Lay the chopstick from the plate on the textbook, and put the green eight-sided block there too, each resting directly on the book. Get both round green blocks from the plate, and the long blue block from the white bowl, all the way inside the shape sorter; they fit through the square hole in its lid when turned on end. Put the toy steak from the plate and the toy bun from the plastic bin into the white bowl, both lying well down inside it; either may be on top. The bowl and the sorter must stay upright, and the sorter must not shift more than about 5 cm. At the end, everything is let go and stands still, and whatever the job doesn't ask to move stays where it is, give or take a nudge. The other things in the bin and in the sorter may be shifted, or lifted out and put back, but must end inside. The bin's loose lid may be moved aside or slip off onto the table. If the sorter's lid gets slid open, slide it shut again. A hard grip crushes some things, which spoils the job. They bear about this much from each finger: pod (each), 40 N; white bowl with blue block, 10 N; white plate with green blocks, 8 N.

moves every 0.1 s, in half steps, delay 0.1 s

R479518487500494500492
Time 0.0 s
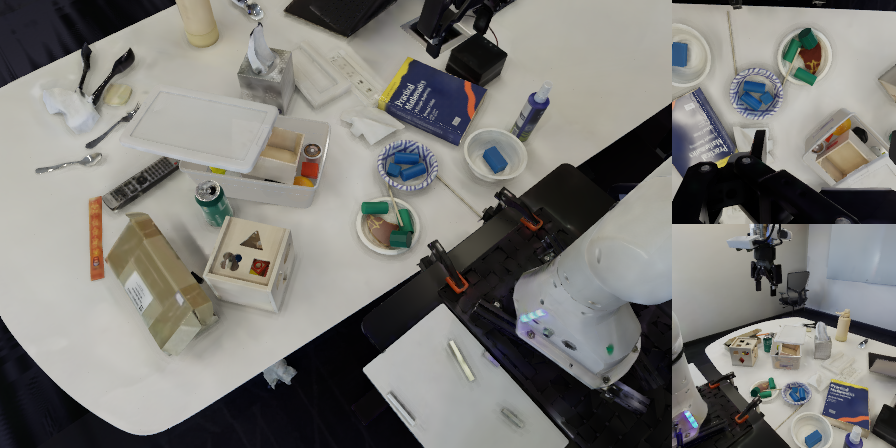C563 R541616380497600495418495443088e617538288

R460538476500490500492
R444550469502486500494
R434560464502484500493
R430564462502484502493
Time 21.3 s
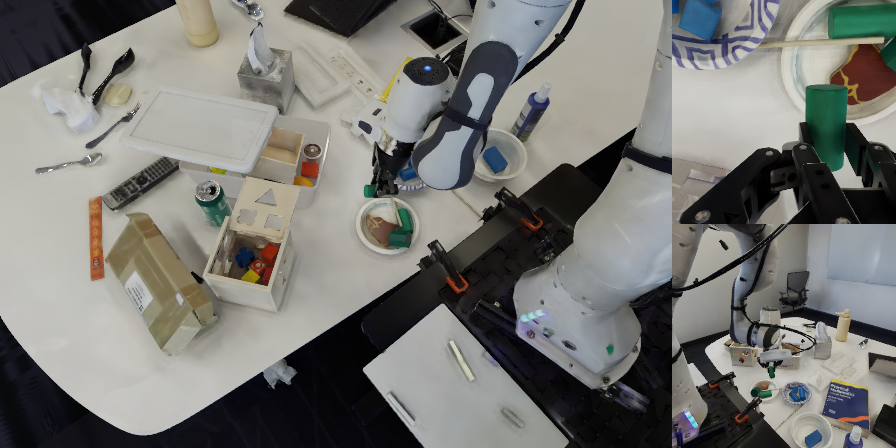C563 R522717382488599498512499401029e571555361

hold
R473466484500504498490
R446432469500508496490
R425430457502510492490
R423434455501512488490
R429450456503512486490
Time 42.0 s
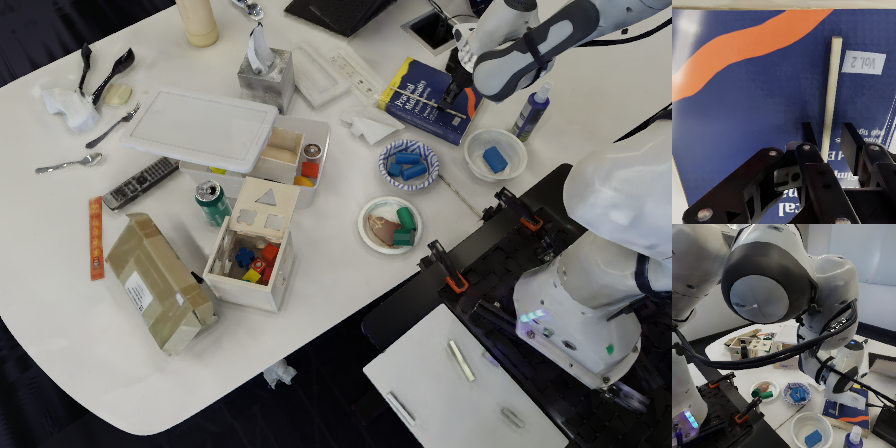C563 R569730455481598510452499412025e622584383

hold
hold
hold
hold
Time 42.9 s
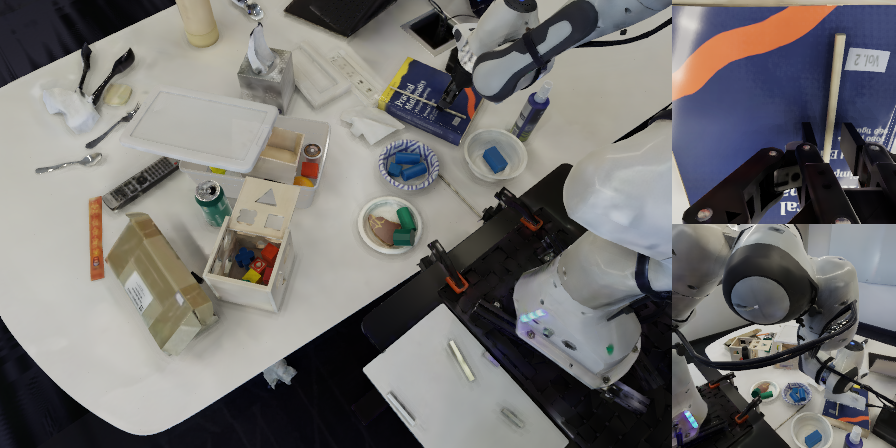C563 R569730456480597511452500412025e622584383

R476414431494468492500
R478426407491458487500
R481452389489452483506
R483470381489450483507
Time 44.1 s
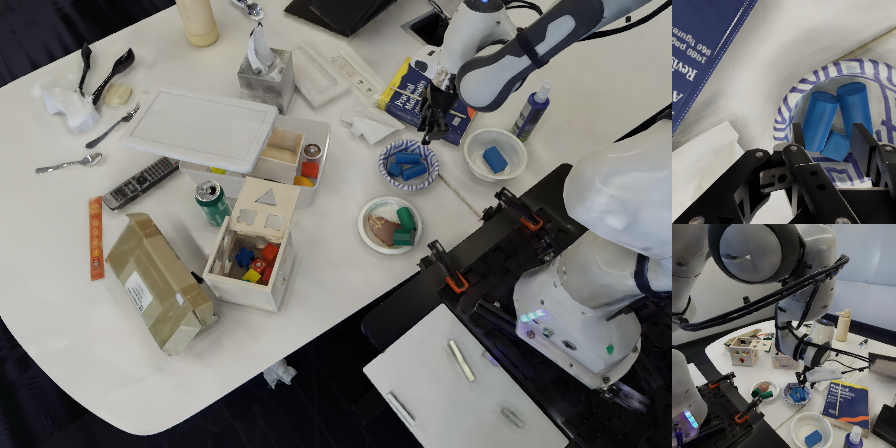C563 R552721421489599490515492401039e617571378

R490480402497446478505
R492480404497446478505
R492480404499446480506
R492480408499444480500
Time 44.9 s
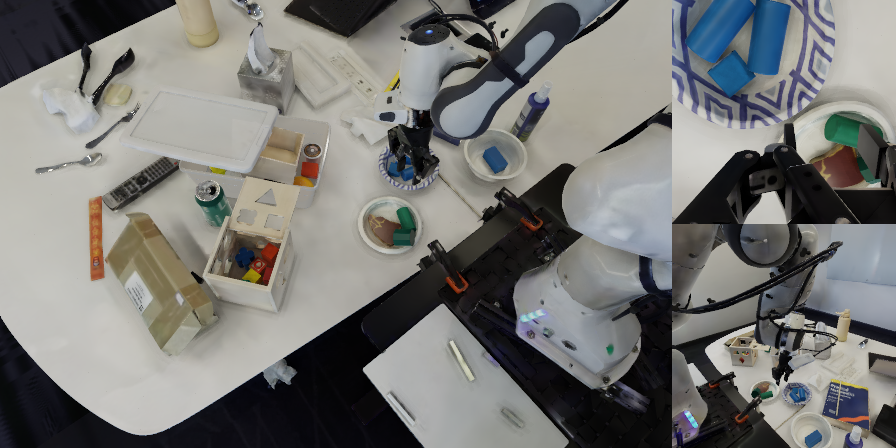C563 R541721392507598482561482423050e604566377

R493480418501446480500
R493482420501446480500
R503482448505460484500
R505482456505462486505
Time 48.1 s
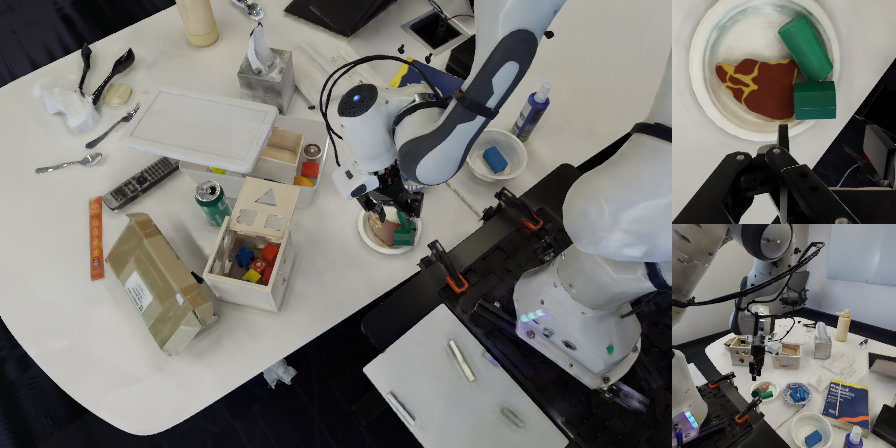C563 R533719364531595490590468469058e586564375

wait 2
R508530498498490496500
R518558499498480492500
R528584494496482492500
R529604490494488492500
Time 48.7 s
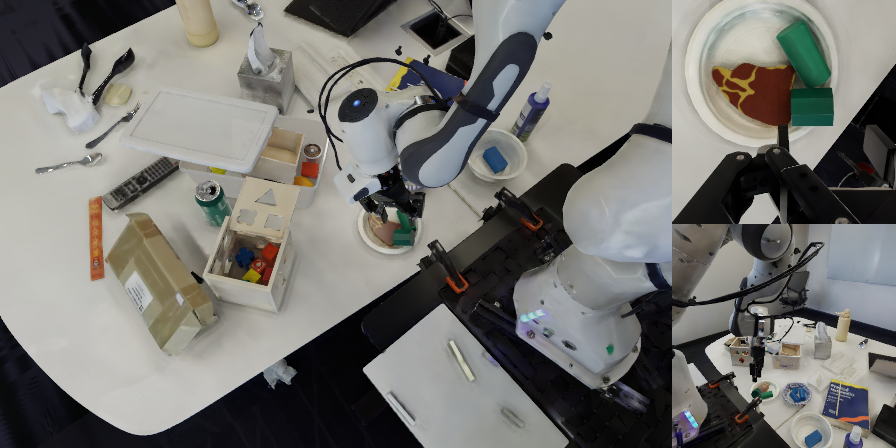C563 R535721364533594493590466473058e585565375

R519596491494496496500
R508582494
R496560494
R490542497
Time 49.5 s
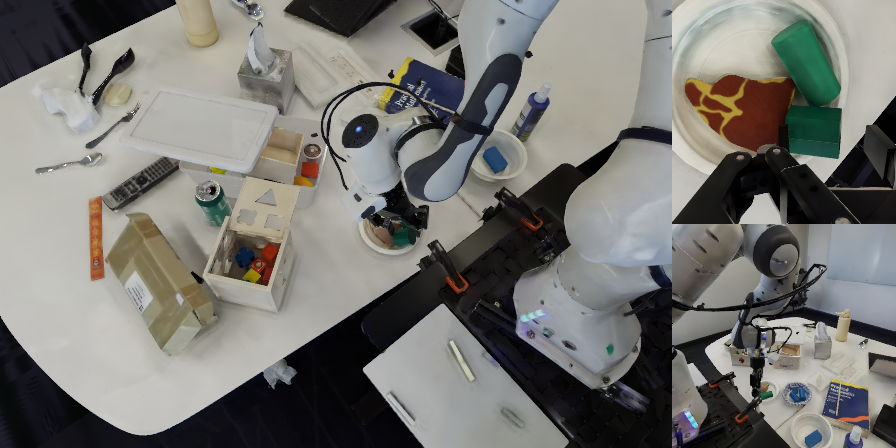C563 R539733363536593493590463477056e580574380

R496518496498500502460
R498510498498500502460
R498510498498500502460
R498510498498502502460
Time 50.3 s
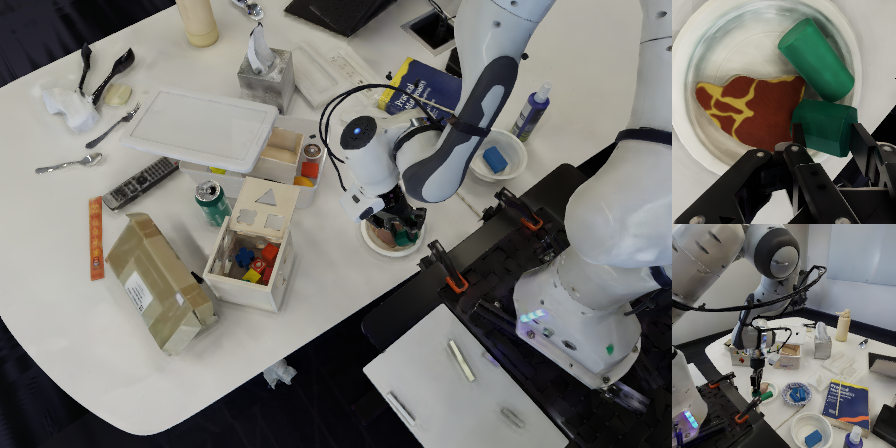C563 R539733363536593493590464478038e579575380

R502512496
R502474496
R502434496
R504394496496502500465
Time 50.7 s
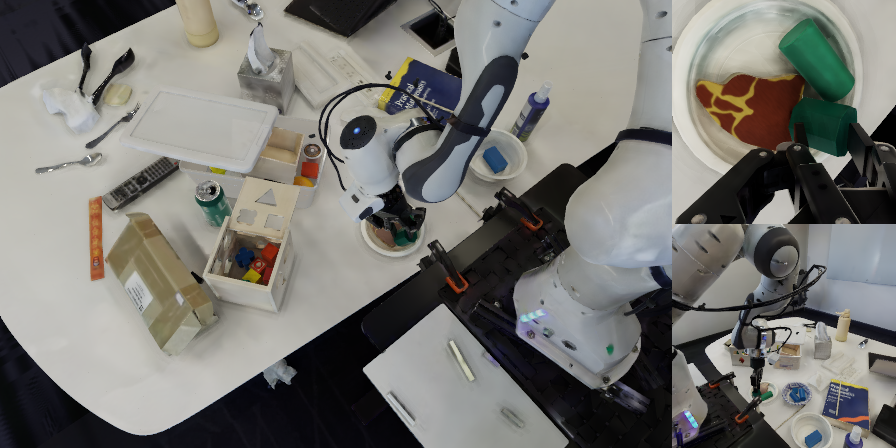C563 R538733363535593493591464477032e580573380

R510364495496500500471
R520382499498496498481
R534412502502494494489
R540446498502494492500
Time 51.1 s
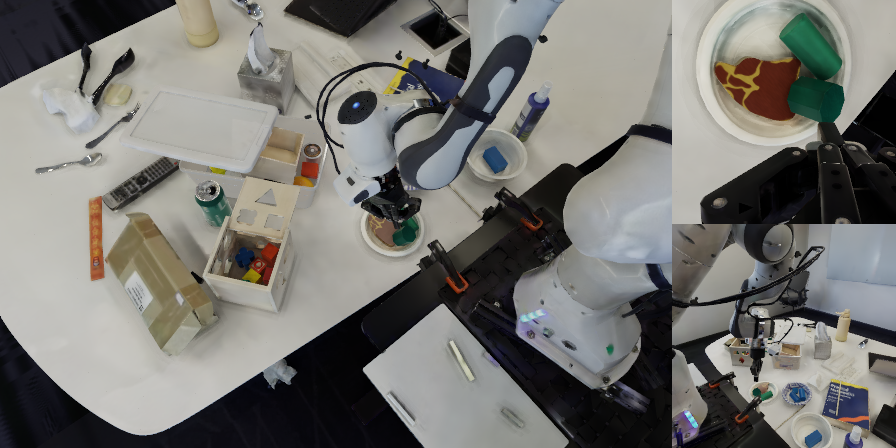C563 R534721363532594491591467476000e584565375

R536466492500496492500
R529474490498496492500
R525476490496496492500
R522478497498496494500
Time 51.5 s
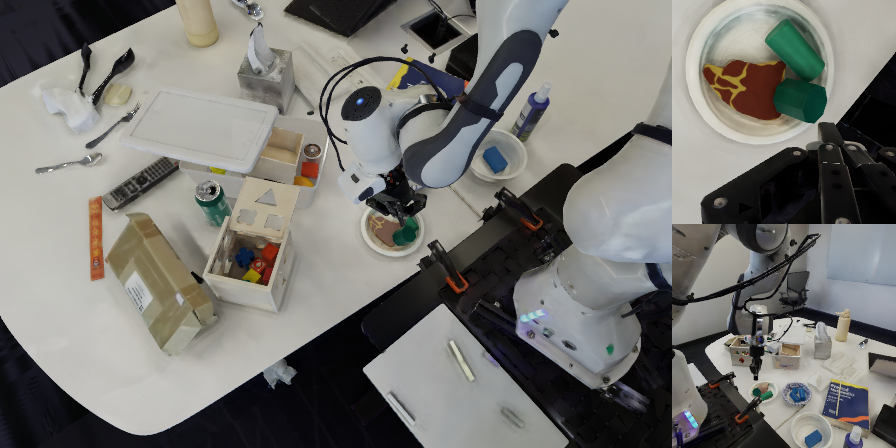C563 R537717363533594491591466476000e585561372

R514482501
R508490502
R504496502
hold
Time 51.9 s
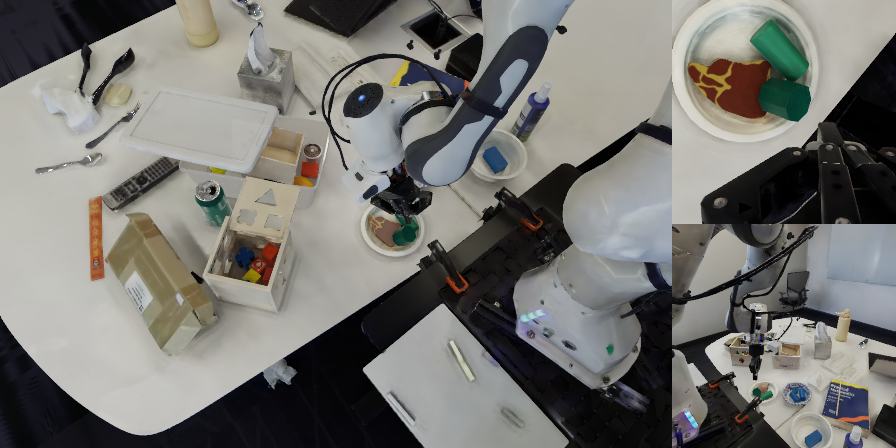C563 R539715363535593492591464478000e586558370

R496502500
R496504498
R496504498
R496504498
R496504498
R496504498
R496504498
R496504500
R498510500503510514514
R500516500508520526513
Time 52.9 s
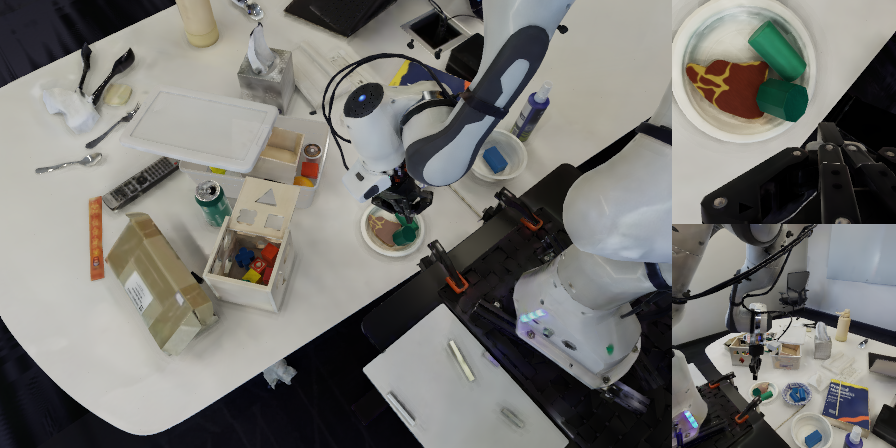C563 R539715363535593492591464478001e586558370

R504522500512530537525
R516524501517534541515
R522520499517536543527
R520512497517536541519
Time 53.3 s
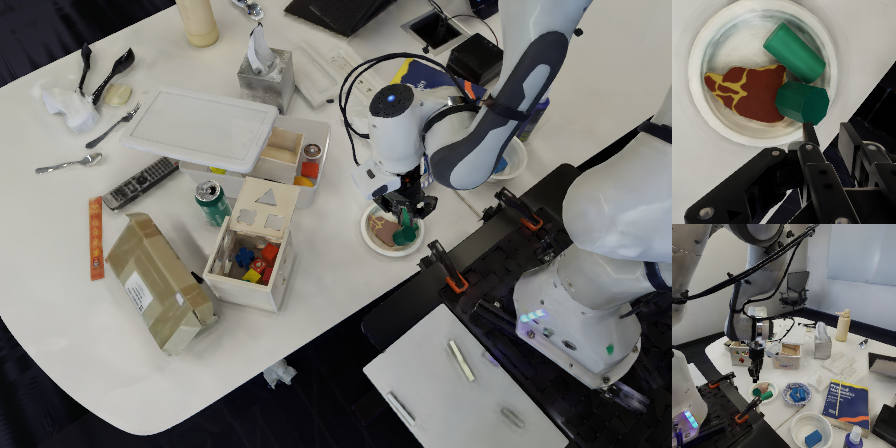C563 R538719363519598493592480466026e589558370

R514504493512526531511
R510500493510526529515
R504500494510526531513
R502500494508524530511
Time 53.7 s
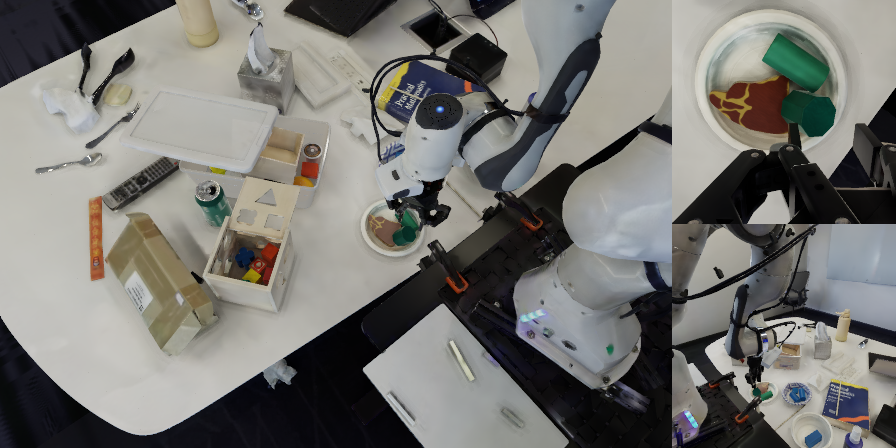C563 R541721364503600499588497453049e592559371

R504504494506522528508
R502508492502522526507
R493508490499516522505
R489506491497512516500
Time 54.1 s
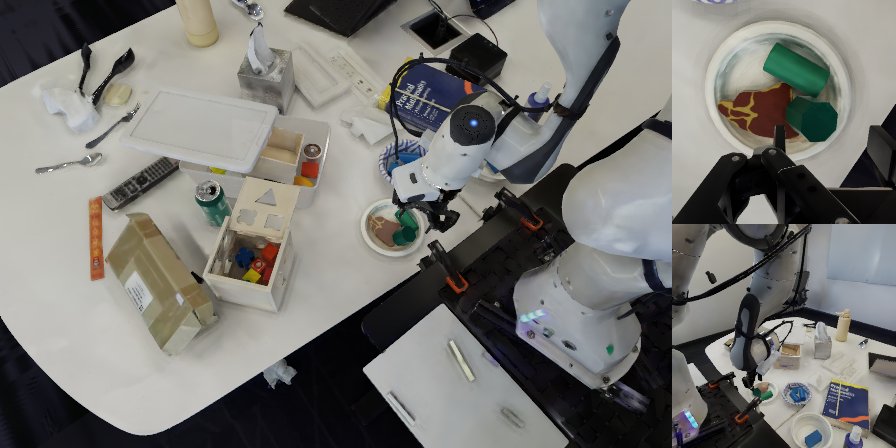C563 R543721364492600505583510446062e597560373

R490504493497508510500
R488502495498504506500
R488500497500504506500
R490500497
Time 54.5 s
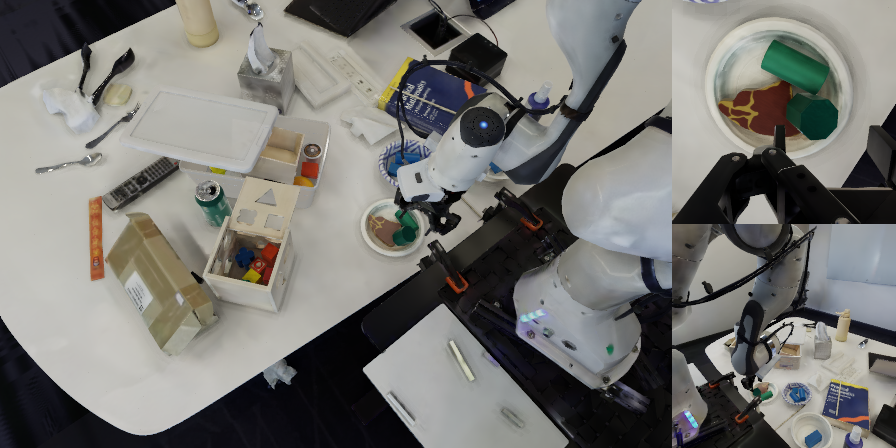C563 R542722364488599504581512443062e601563375

R494500496
hold
hold
hold
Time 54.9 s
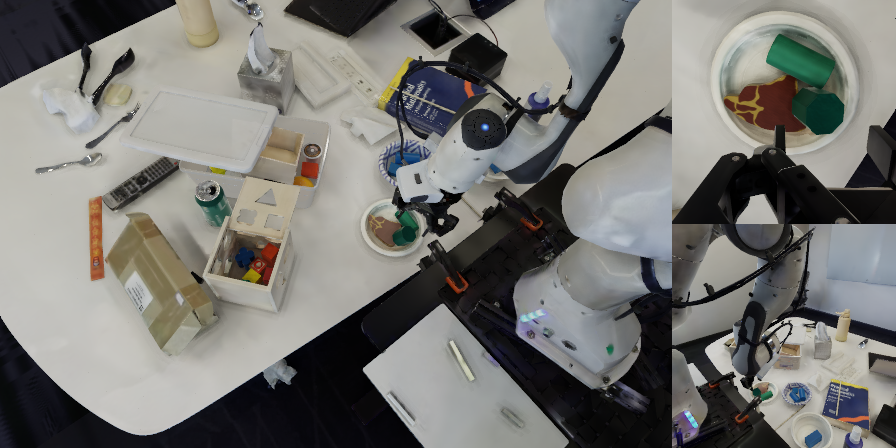C563 R541722363486599505580514442062e601563375

hold
hold
hold
hold
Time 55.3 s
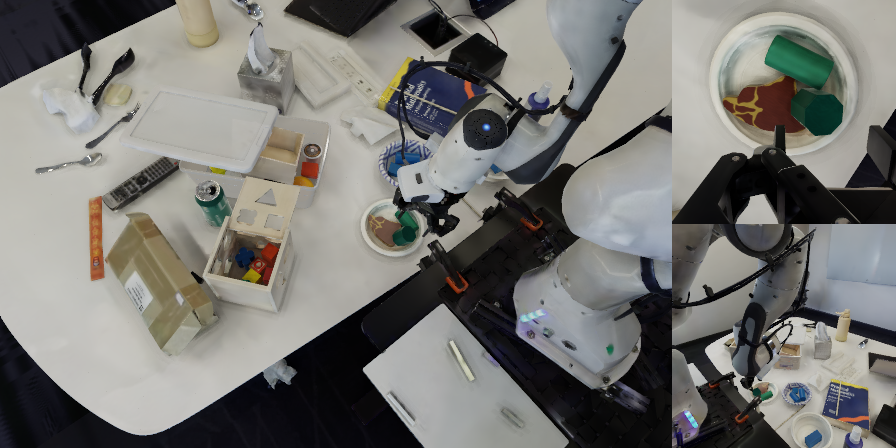C563 R541722363486599504580514442062e602564376

hold
R498524500
R498546500
R494566498
R490580497
R492576495
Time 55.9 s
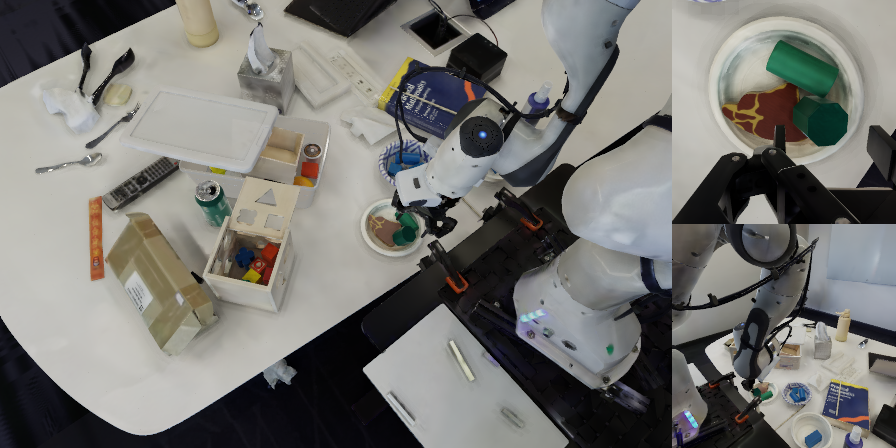C563 R541726364486599507580515442062e603568378

R494568494494500500500
R498548492494500498500
R502530494
R504518496
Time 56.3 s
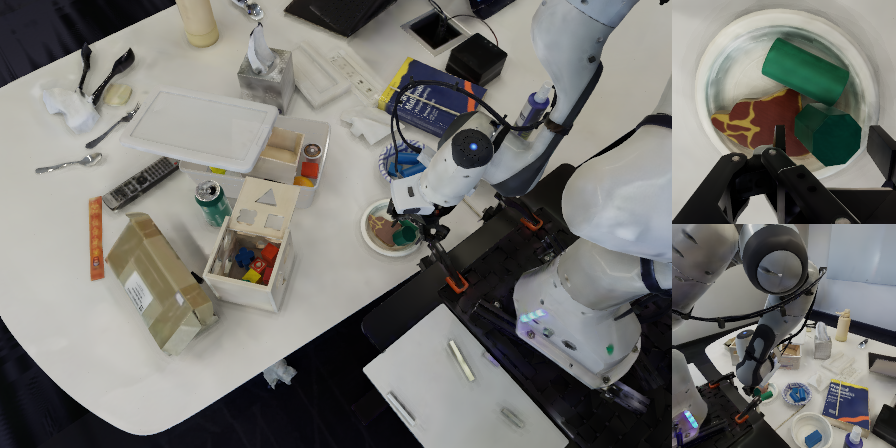C563 R539734364485599505579515441062e604578384

R506510498
R510508497500496498460
R508506498500496498460
R506502498498498498460
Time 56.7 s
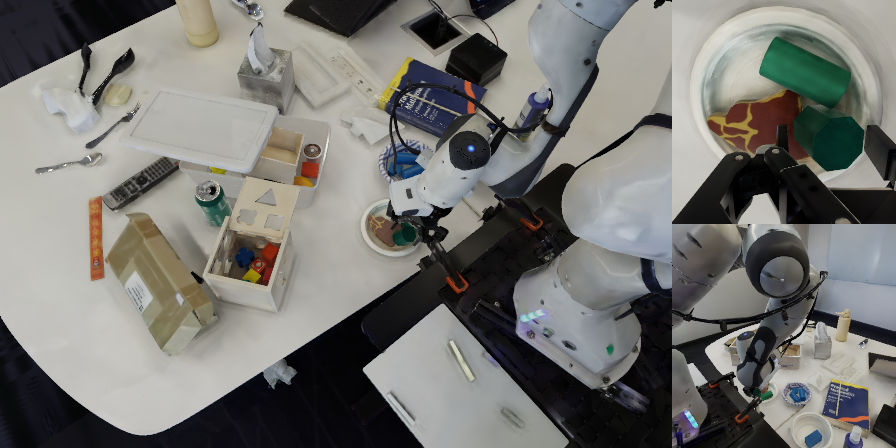C563 R539736364486599505580514441054e604579385

R504500500498498500460
R502498500498498500460
R502498500498500500460
R502498500498500500460
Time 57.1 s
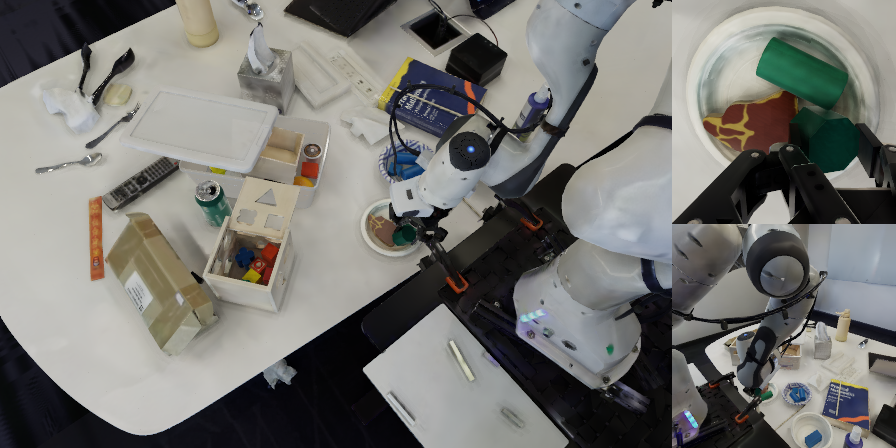C563 R540736363486599505580514442044e603579385

hold
hold
hold
hold
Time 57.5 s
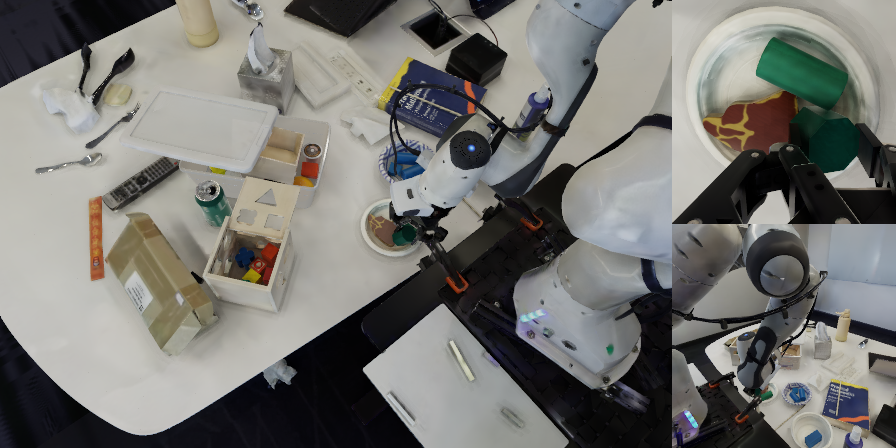C563 R540736363486599504580514442044e603579385

R500458502
R496418506
R495380508
R497354512506498498490
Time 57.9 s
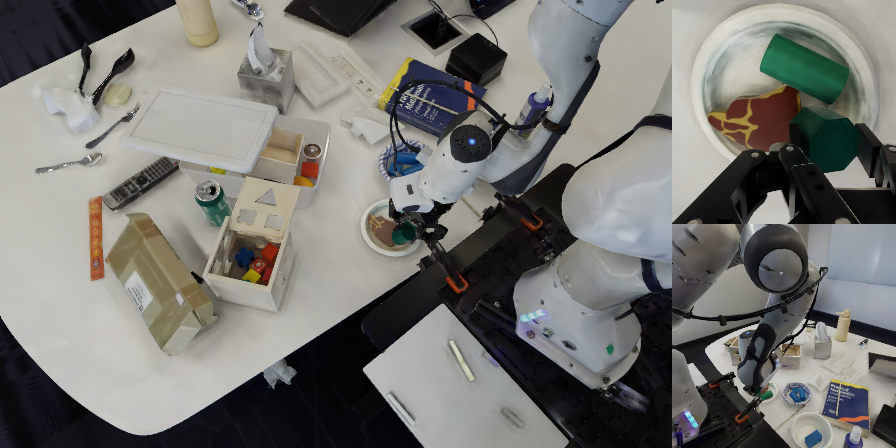C563 R539732364485599501580513441043e602575383

R502380508508498496490
R510418503510498495490
R514456495508498496490
R513478487
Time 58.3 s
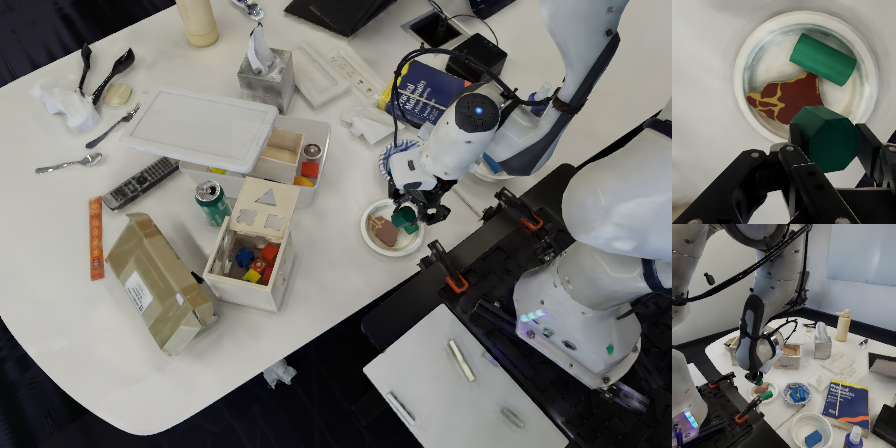C563 R537718367485599503580514442043e598560373

R509490485
R507494486
R503494490
R504494498
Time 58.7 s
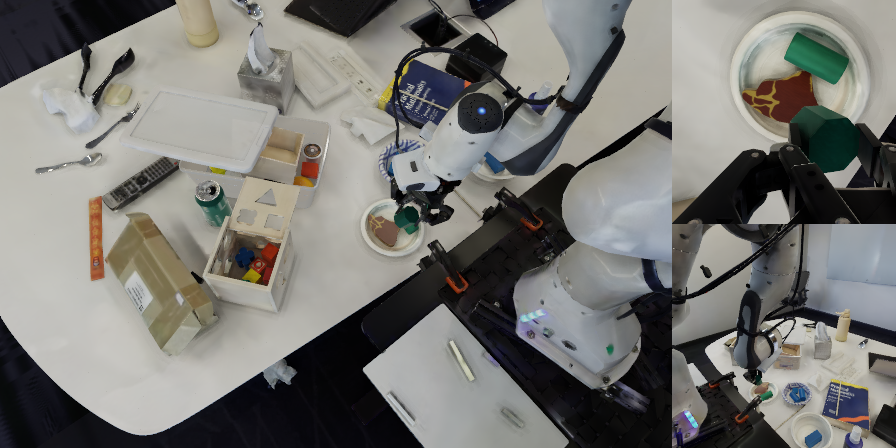C563 R538717365486599503581514443043e597558370

R504494502
R502496504
R502500504
hold
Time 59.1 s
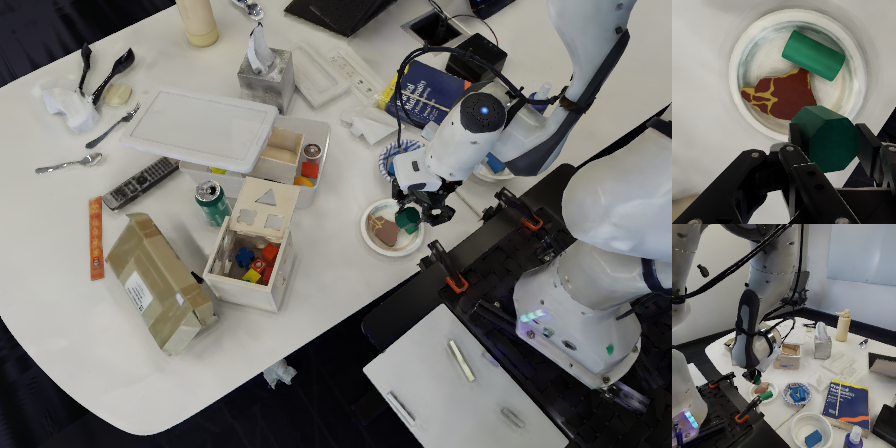C563 R539716365485599503580514442043e598557370

hold
hold
hold
hold
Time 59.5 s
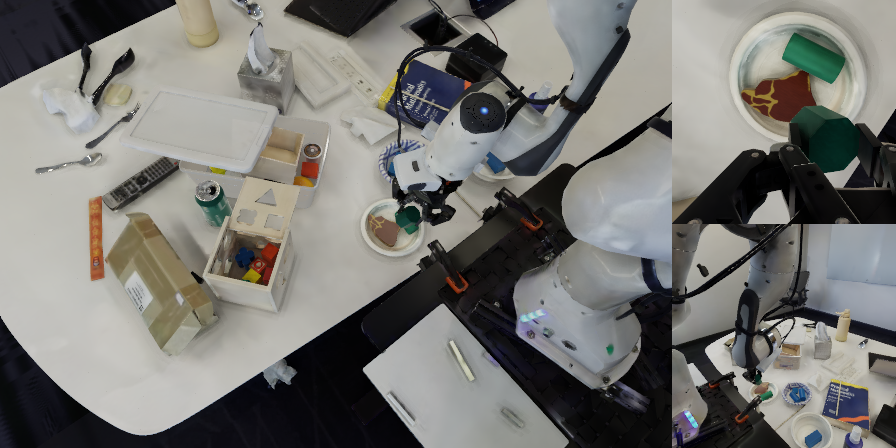C563 R539716365486599504581514442043e598557370

hold
hold
R508500528498506496490
R517498555496514494490
R527496578494516492490
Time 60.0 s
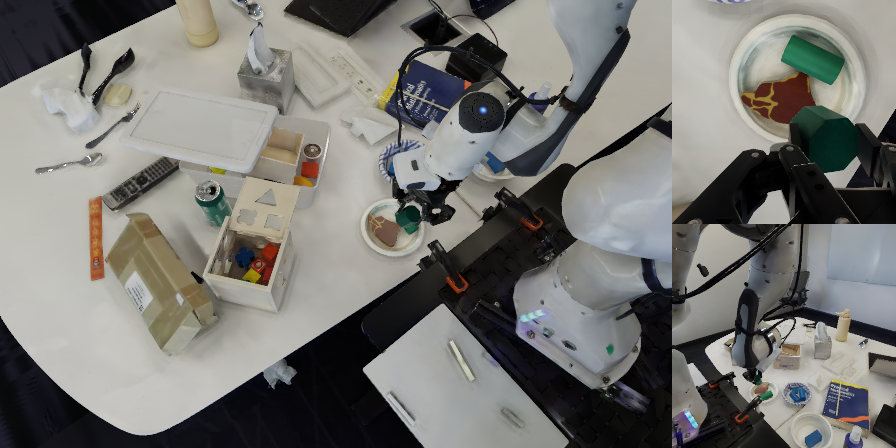C563 R540716366487599504579512439043e598557369

R528494594494514494490
R528492600494514496490
R526494601494514496490
R528496600494514496490
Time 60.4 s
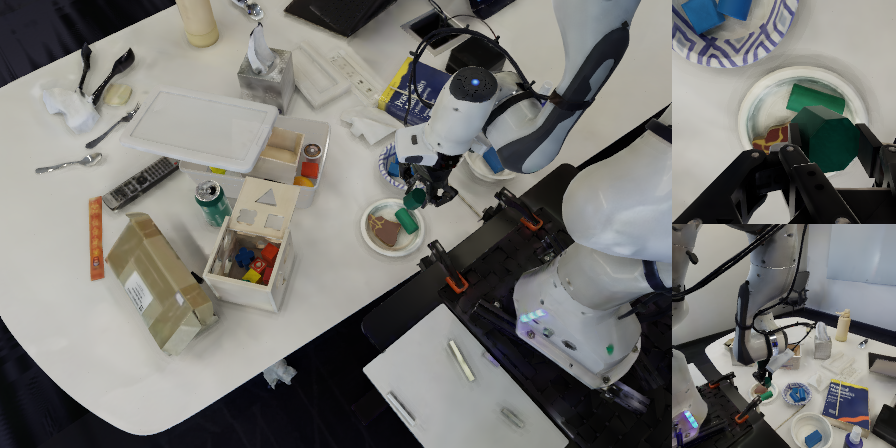C563 R544716378494600501571505430043e597555368

R530498600494514496490
R536500600494514496490
R536502600494514494490
R534506600494514494490
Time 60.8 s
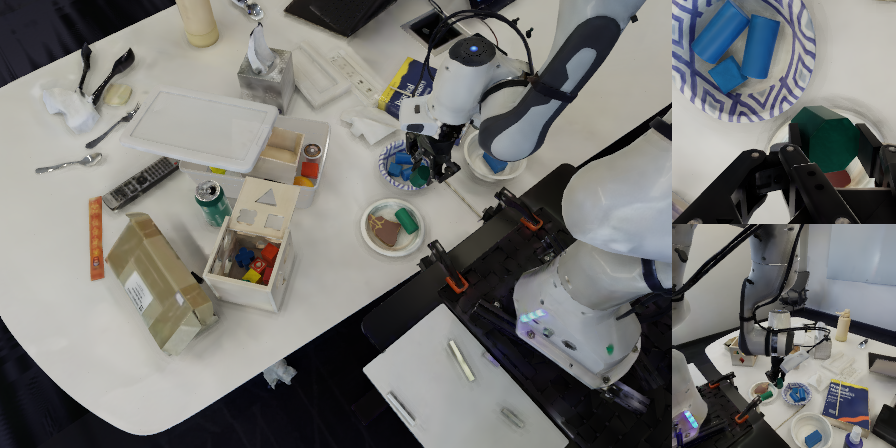C563 R549715392497600498563501422043e600554367

R530510598492514495490
R526514599490514497490
R524518599490514497490
R522520599490516497490
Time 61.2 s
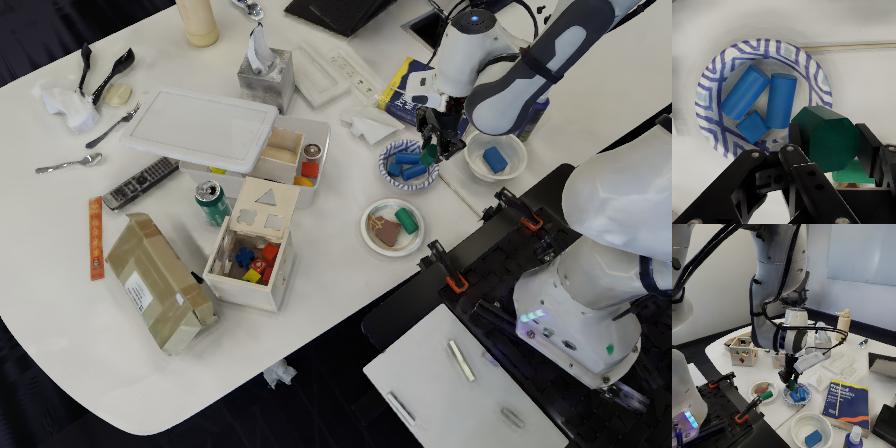C563 R555713406502600496554496416043e605555368

R522522601490516497490
R522522603488516497490
R524522603488516497490
R526522605488516497490
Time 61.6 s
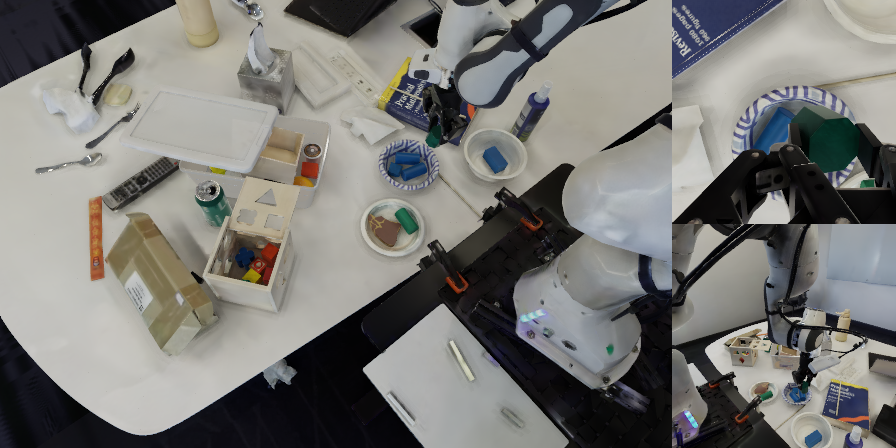C563 R560713419506600492544491411043e607559371

R526522605488518499490
R528524602488518499490
R530524604490518497490
R532528604490516497490
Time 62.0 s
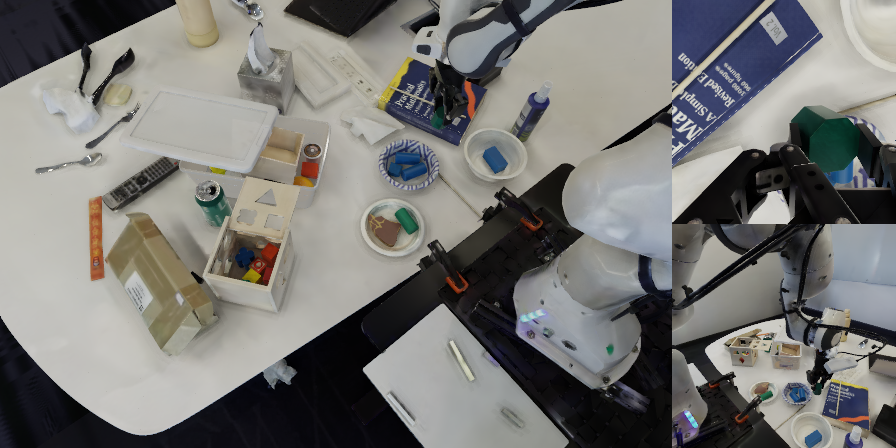C563 R564713432508599488533486407043e608564375

R534528604488516495490
R535532606488516495490
R535532608488516495490
R535534608490516495490
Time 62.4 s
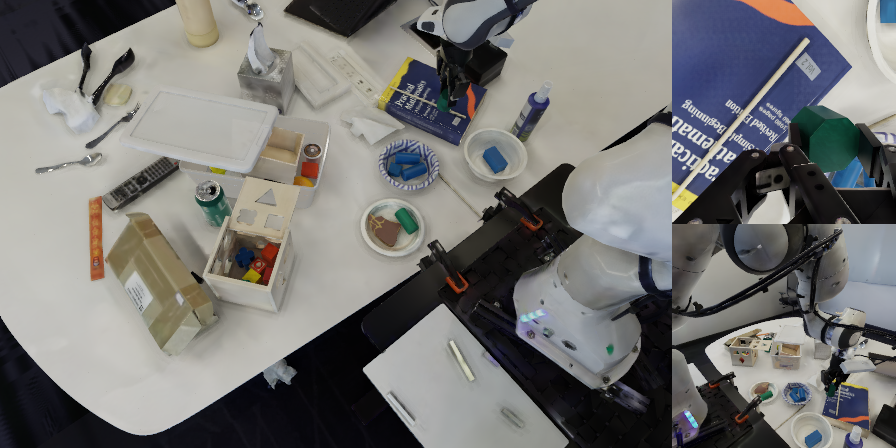C563 R568712446509598483522481404043e609571379

R537542606488518493490
R534548598488516493490
R531552588490514493490
R527554576492512495490
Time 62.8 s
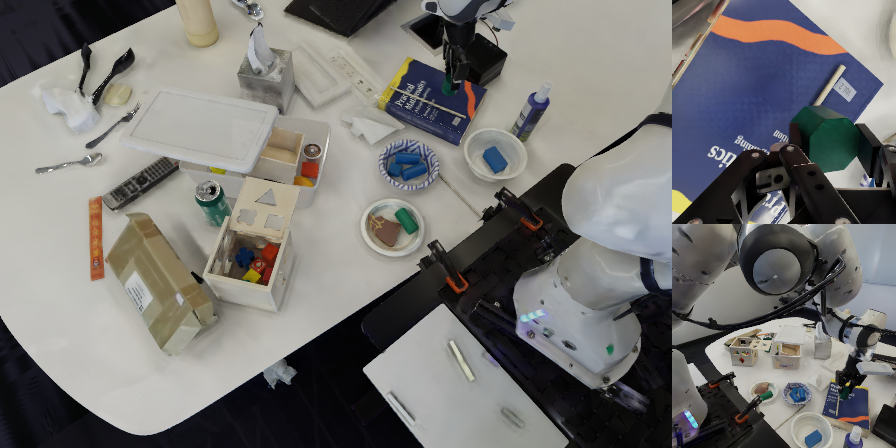C563 R572713459511597478511477403043e607579384

R521548555492508497490
R518552539494504498490
R518554529
R519554521
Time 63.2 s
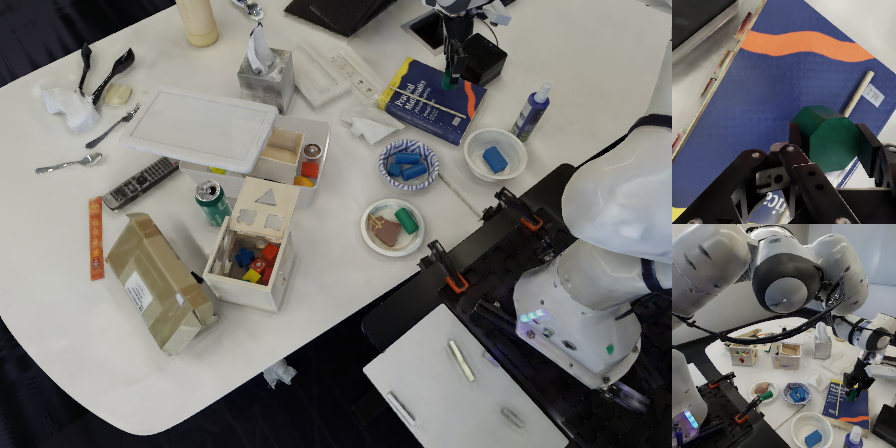C563 R573716465511596475505475403043e605587388

R519552517
R519550515
R519548515
R519546515498494498490
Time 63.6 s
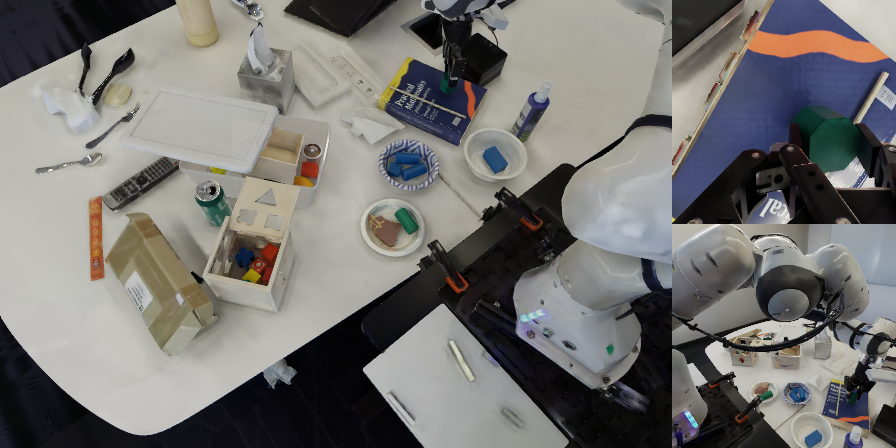C563 R574720466510596475504474403043e604591389

R519546515498494498490
R521540515498494498490
R521534515498494498490
R521530513498494498523
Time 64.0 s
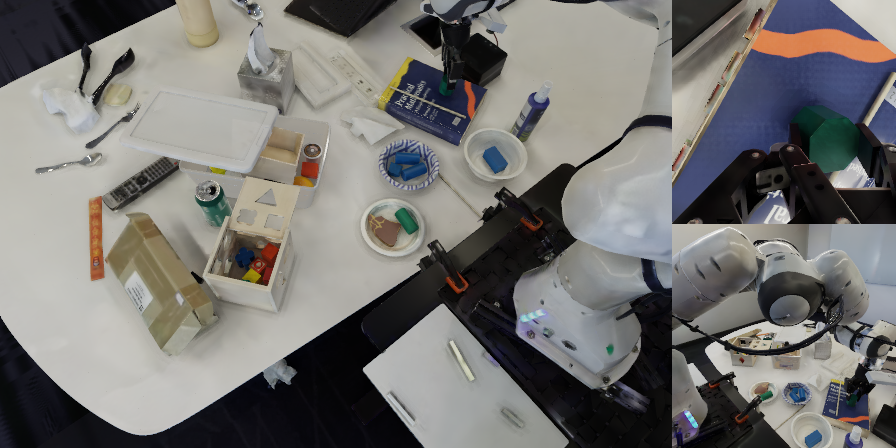C563 R573723467510596475504474403043e603593390

R521528511498494498523
R521526509498494498523
R521528509498494498516
R516524507498494498506
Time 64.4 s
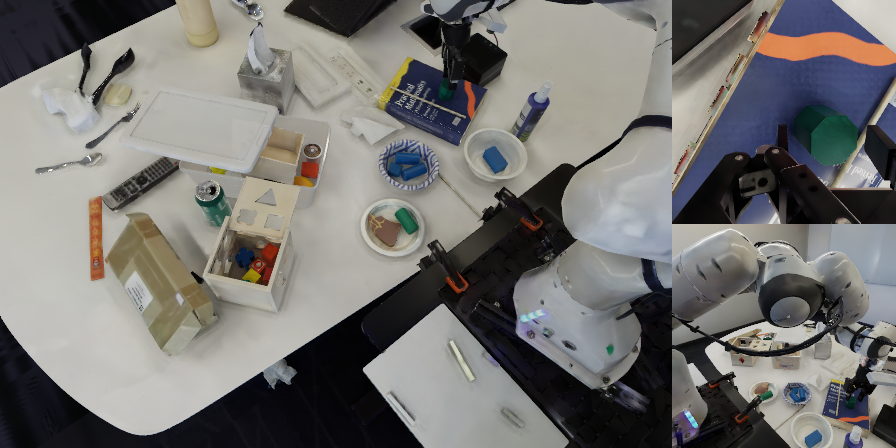C563 R574724468511596475505474403063e603594390

R508518505
R502510502
hold
hold
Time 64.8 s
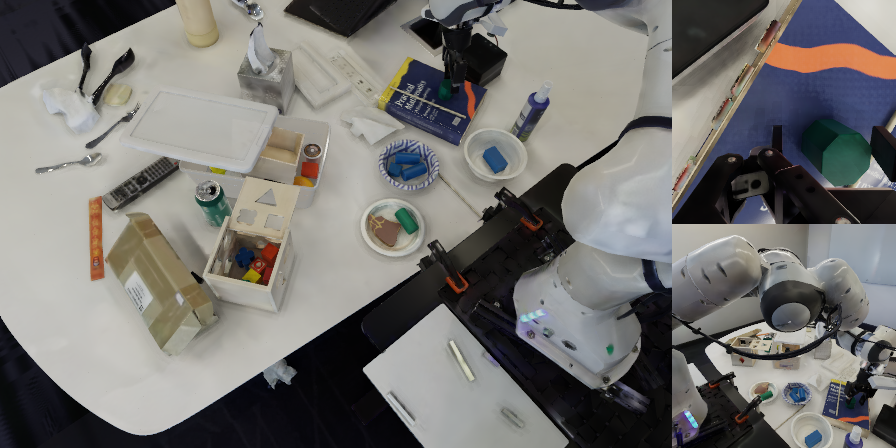C563 R576727469512596474507473404066e602597391

R500494500
R502496498
R502496498
R502496496
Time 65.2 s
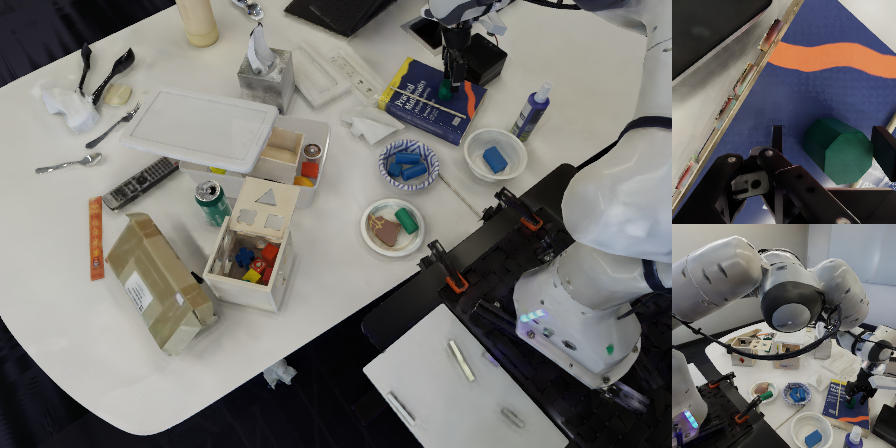C563 R576727469512596474507473404066e602597391

R502496496
R502496496
R502498496
R502498496
R502498496
R502498496
R502498496
R502498496
R502498496
R502498496
R500498498
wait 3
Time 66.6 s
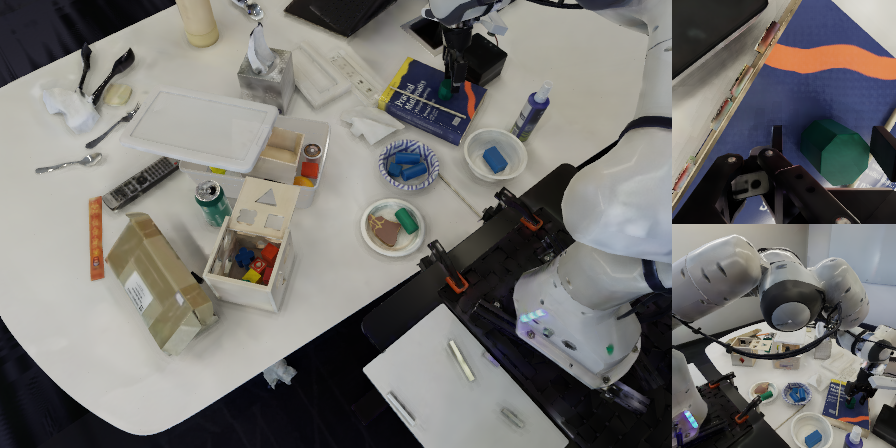C563 R576726468512596474507473404066e602597391

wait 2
R500458500
R500414498
R509402481502512500500
R516404463504520500500
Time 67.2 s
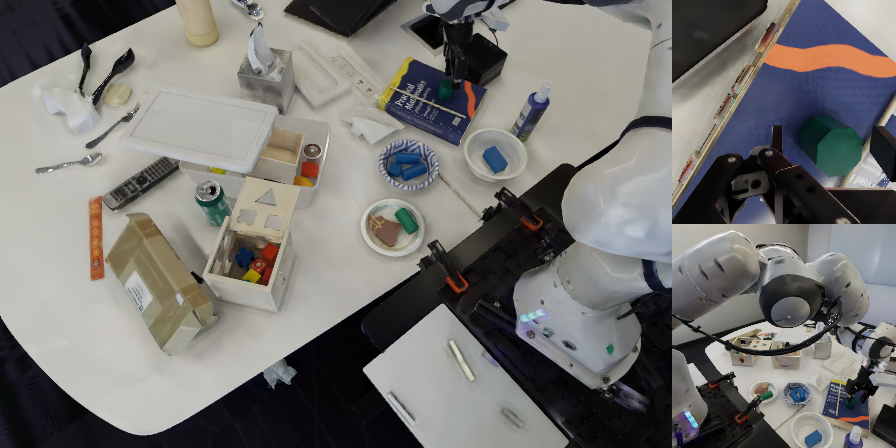C563 R576722469512596475506474404066e603593390

R526436438506536498500
R531468424510546497500
R531494416514552497495
R533506412516556497495
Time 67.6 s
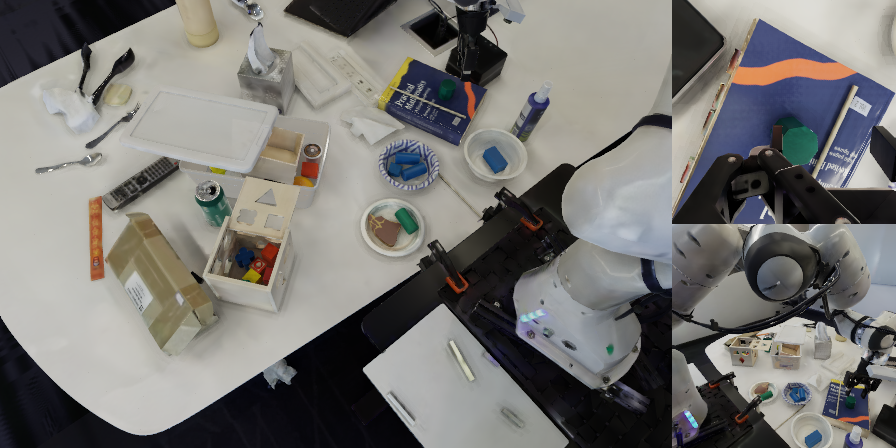C563 R580712463508597475491476403065e606580385

R535506412516556497494
R535504414516558497500
R535498416518558497500
R533496418518558495500
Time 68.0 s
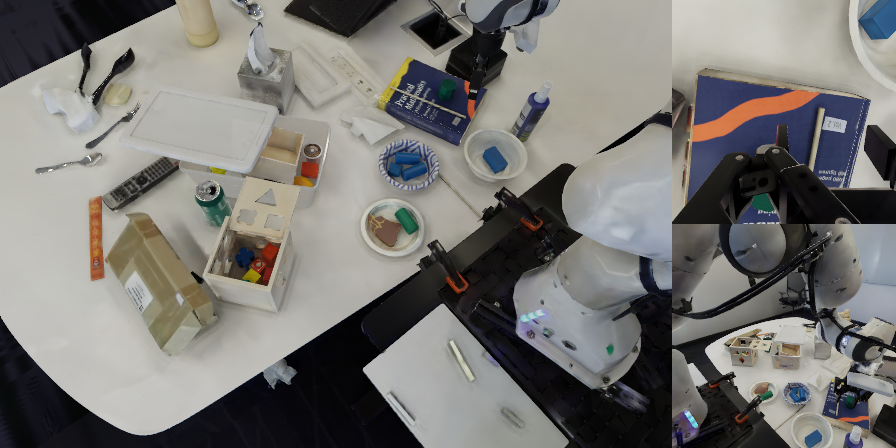C563 R586714450503598480464482408059e611571379

R531496418518556495500
R529496420518556495500
R529496422518556497494
R529496424516556497494
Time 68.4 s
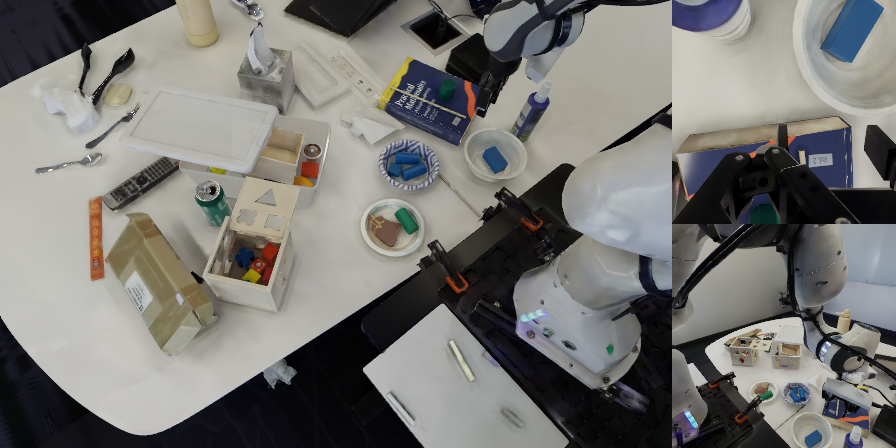C563 R592716438500599486439489421058e612563373

R528496426516556497494
R524496432516552497500
R513494451514538497500
R506494462512534497500
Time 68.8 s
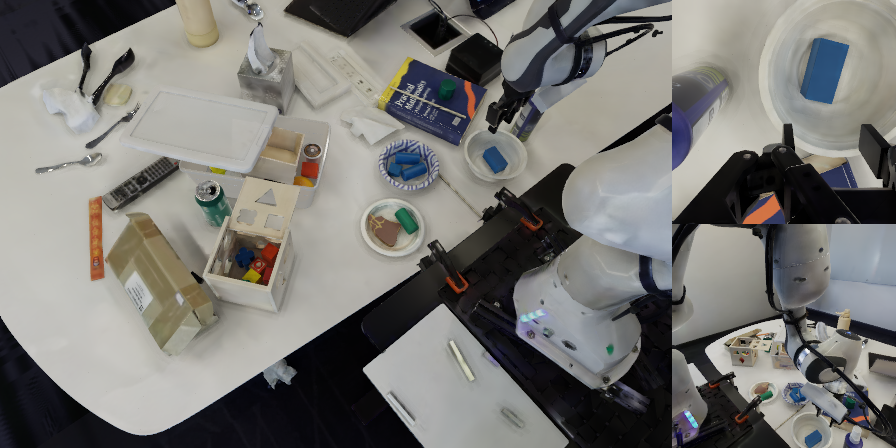C563 R599717426499600492420494440051e611558369

R502496472512530497500
R501498478510528497500
R499500482510524497500
R495498490508518500500
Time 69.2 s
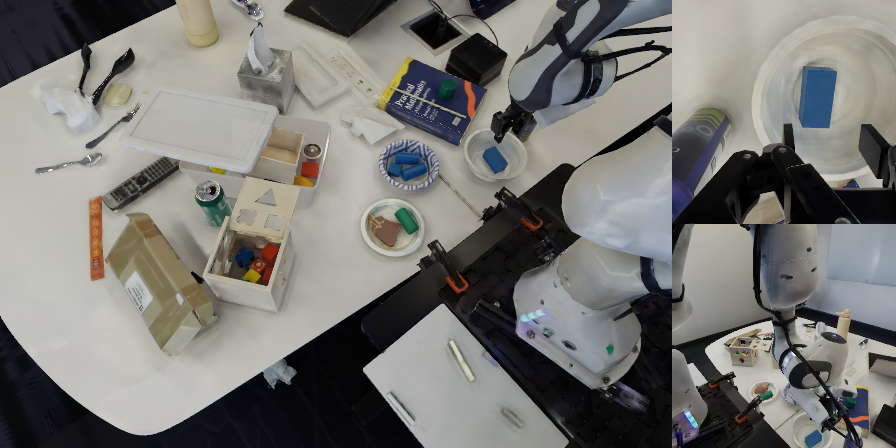C563 R601717420499600496412498453051e609555367

R492502498506512500500
R490506503506506500500
R490512507506504500500
R488516507
